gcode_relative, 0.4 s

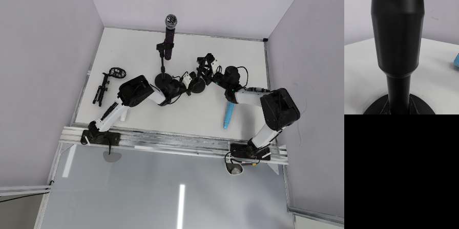R 386 -95 178, 59 79 -17, -79 61 3, 26. L 384 -99 53, 59 -80 -8, -81 -59 0, 17. Camera -195 9 986, 35 2 -94, 9 -100 1

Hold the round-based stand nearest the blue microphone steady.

T1 G91 G1 X-1.8 Y-1.4 Z0.0 A-2.2 B2.7 C0.0 S0.0
T2 G91 G1 X-0.7 Y-0.7 Z0.3 A-0.1 B0.0 C-0.4 S0.0
